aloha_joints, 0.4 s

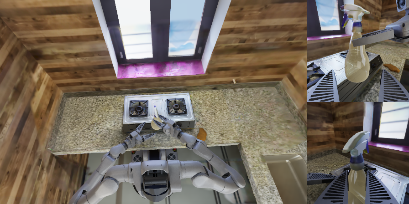R joints -121 -57 15 -156 57 -29 -5, 433 -37 301, 72 64 -26, 66 -75 0, 49. L joints 132 49 -10 -147 -35 15 -15, 380 23 231, 62 -75 -25, -77 -64 0, 119. Camera -154 -4 1446, 54 -1 -84, -5 -100 -2
[2.296, 0.858, -0.167, -2.570, -0.617, 0.267, -0.268, 0.99, -2.111, -0.990, 0.261, -2.721, 1.001, -0.501, -0.093, 0.40]

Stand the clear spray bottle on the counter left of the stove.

[2.276, 0.860, -0.149, -2.566, -0.617, 0.275, -0.260, 1.00, -2.098, -0.995, 0.251, -2.721, 1.002, -0.502, -0.098, 0.06]
